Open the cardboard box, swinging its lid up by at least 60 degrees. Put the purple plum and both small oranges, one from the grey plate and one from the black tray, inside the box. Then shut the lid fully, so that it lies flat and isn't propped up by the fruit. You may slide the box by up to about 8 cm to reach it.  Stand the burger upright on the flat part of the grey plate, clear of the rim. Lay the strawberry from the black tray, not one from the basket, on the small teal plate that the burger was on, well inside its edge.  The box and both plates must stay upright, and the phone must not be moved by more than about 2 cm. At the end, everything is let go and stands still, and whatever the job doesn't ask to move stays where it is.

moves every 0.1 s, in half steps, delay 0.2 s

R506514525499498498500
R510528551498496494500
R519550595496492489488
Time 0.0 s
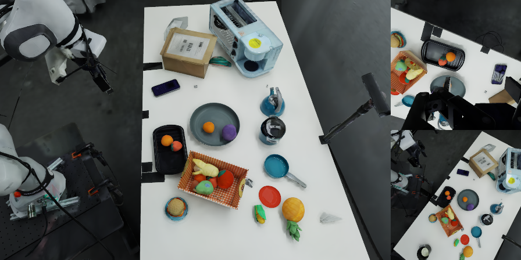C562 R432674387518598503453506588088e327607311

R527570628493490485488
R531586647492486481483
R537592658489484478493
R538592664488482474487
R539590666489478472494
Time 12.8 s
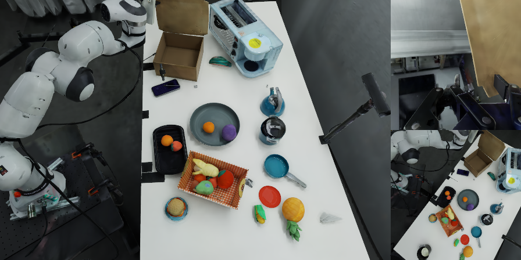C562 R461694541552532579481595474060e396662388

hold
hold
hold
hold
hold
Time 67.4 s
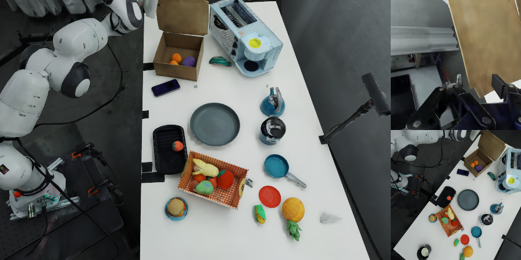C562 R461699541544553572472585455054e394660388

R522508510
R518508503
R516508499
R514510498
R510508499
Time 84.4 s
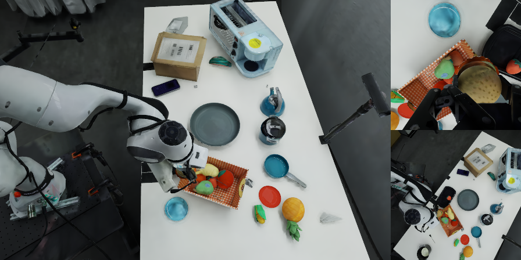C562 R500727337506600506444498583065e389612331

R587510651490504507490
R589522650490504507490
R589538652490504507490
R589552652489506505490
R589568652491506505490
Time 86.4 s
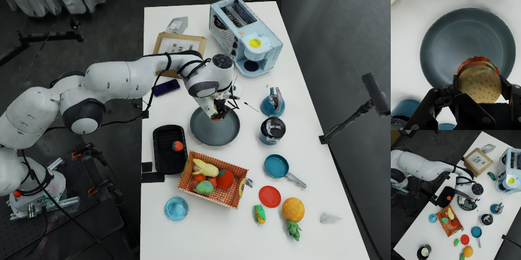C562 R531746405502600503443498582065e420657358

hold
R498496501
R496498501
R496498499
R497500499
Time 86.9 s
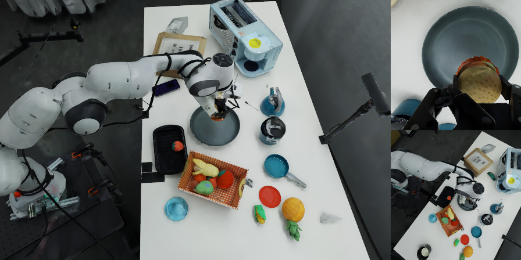C562 R532746405503600502443500582065e421658358

R497500497
R497500497
R496500499
R496500499
R496522499
R496546499
R496580499
R501608504
R507614508
R510610512
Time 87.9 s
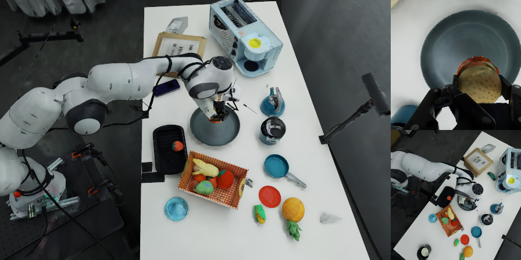C562 R530754404501600500444500583065e421661359

R510584513505498496490
R514560512505498496490
R517540516506498494490
R519528515506498494490
R519518515506500494490
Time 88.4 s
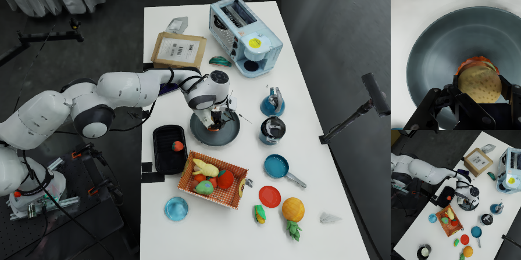C562 R528770403500600499443500582065e423667360

R519512513507500496490
R519508513507500496490
R519506513507500496490
R519506513507500496519
R519506513507500496519
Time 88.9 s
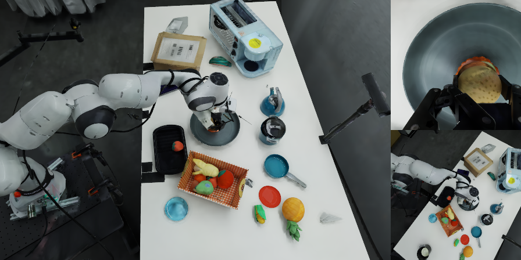C562 R529772404500600499443501582065e423669360

R516506510505500496519
R511506507503500497512
R506504505
R501502504
hold
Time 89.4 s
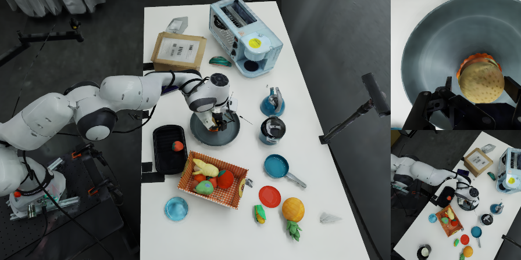C562 R531772405502600502443500582084e424671359

hold
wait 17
R499470496
R499442496
R494394495
R486356490
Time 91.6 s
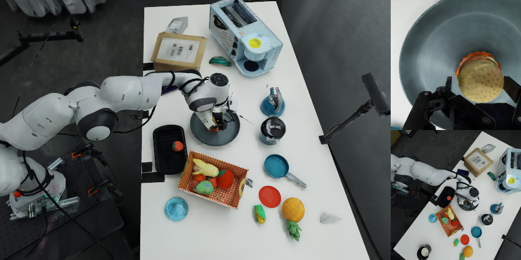C562 R532771406503600502443500582084e423668359

R443356463497510505500
R403370438496520508500
R359424412497530509500
R331468395497536509500
R299518378496540514500
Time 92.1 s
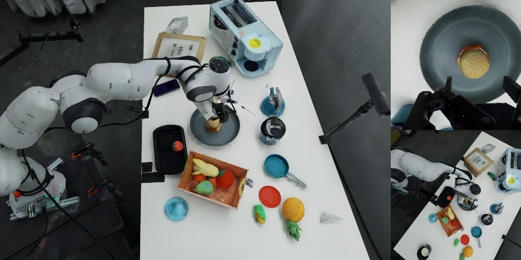C562 R529746403506600503448500586084e417651357

R263572358494542521500
R248610348491542526500
R241626348492542528500
R269616369491534526500
R315580398495528518500
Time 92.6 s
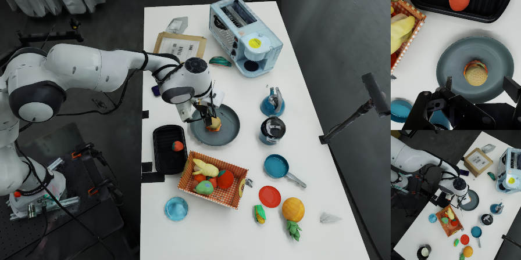C562 R508741387507600503468499595084e402627351

R395528445498518507500
R456488480501512497500
R492474500503506495500
R506474506503504495500
R510480505501504496500
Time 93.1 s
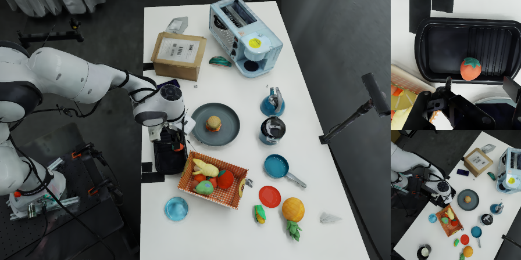C562 R484754374497600500478500598084e394619346

R512486505501504496500
R511490503
R509492501
R506496500
R504498501
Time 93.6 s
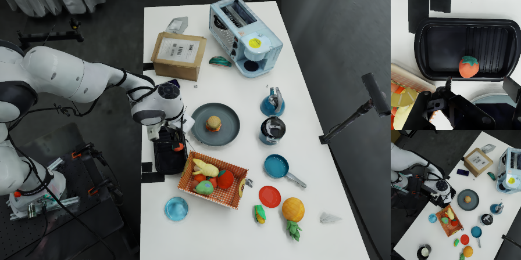C562 R484751375499600501480499598084e393617346

hold
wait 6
R504528499
R504556499
R506596498
R506630498
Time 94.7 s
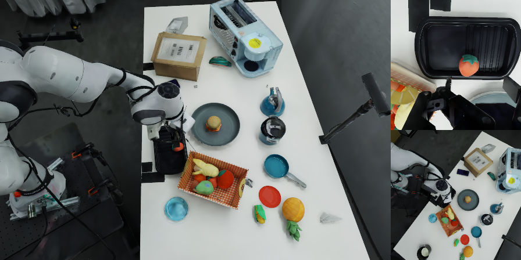C562 R485751375500600500480500598084e394618346

R504636501
R505628503
R508600504
R512574505
R513546507507498502500
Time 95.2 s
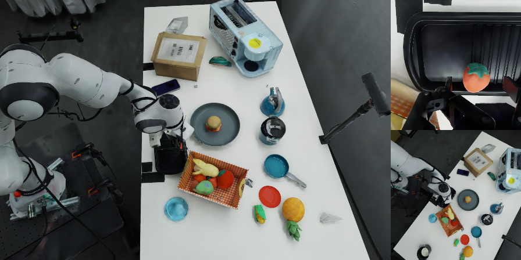C562 R484772373500600497481503598084e401626351

R511528507507498502500
R507516508507498502500
R505512509507498502500
R502512508507498502500
R502514506507498502500
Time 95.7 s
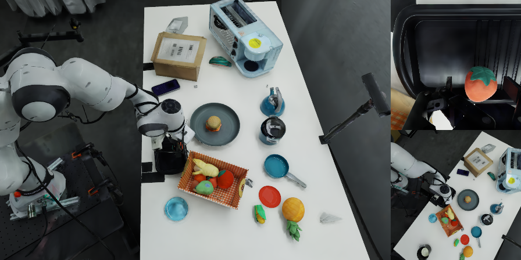C562 R486776373500600497482503598084e405630353

R503512503
R503510501
R503508501
R501504502
hold
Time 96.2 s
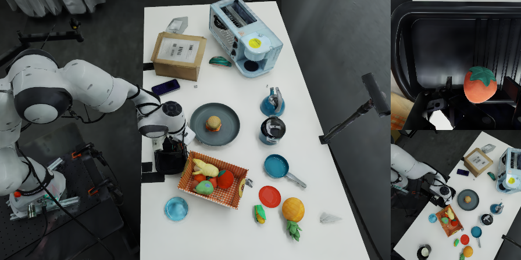C562 R486777374499600500481500598084e406630352

hold
hold
hold
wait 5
R499498498500500500460
R499498498500500500460
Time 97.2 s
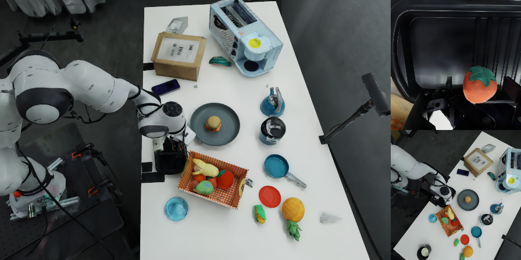C562 R486778374500600501481499598084e406631352

R499498498500500500460
R499498498500500500460
R499498498500500500460
R499498498500500500460
R499498498498500501460
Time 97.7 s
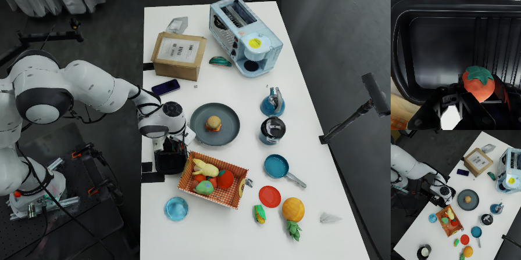C562 R486778374500600501481499598047e406631352

R499498498500500500460
R499498498500500500460
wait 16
R498472501
R498446501
R498400501
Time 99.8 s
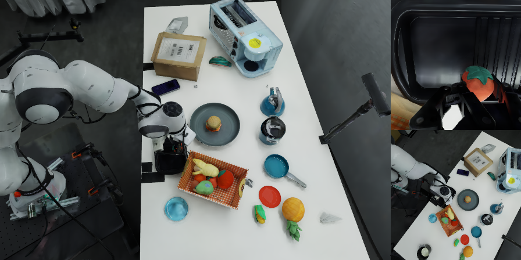C562 R486777374500600501481499598043e405629351

R493362498
R491336484497496503490
R487322473497492503490
R485334440494482502490
R485350410494472502490
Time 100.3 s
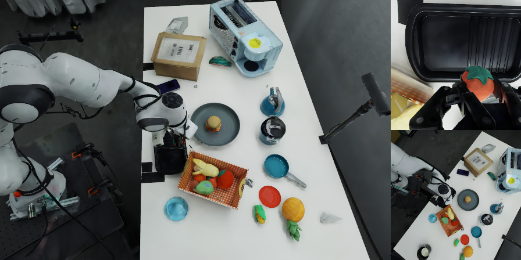C562 R488755374501600502478498598043e397621346

R487382376494460502490
R490408352497452503490
R493440335497446503490
R495462328496442501490
R497494327494438502490
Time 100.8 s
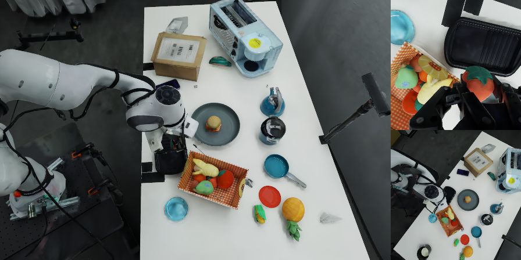C562 R488732353500600503456498590043e385610334

R498518333494438502490
R499548343494440502490
R506570350496442499490
R515590367495448497490
R521602380497454497490
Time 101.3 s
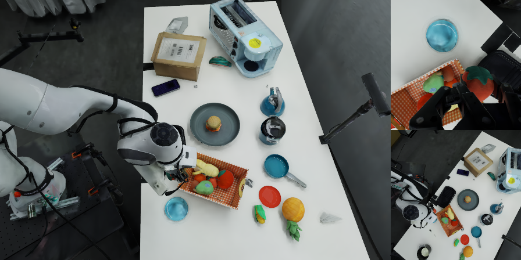C562 R486733324499600502428498570043e384609327

R524594409497466499490
R527580431497474499490
R528552462497484499490
R533528484497490497490
R535512498499496496490
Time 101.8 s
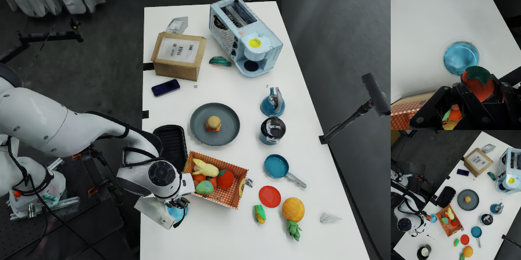C562 R484748304498600501413498550043e392613324

R534504500
R531504499
R528506496
R524508495
R518508497
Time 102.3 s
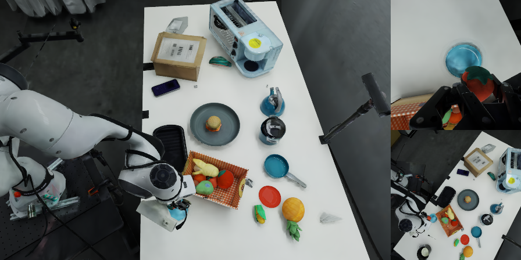C562 R485749304499600501412498547043e394614324

R510508497
R506504498
hold
hold
R496496501
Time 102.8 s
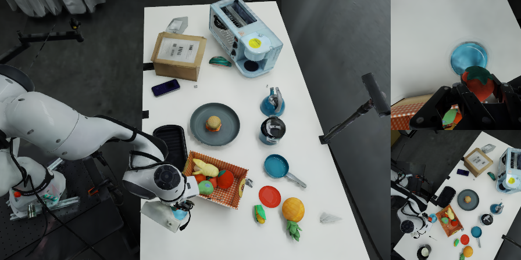C562 R488751303499600500412499547043e396616324

R496496501
R496496501
R496496501
R496496501
R496496501
R496496501
R497520503
R497544503
R496580501
R497612499
R499622496
R501620496
